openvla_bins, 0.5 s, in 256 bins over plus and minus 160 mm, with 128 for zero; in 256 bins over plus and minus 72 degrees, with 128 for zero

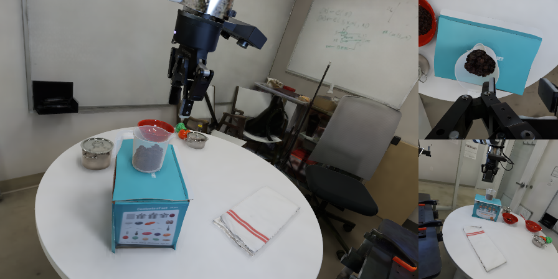R -59 -64 456, -28 84 47, 45 55 -71, 51. Camera 490, 25 -88 -41

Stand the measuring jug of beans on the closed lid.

128 128 128 128 128 128 153
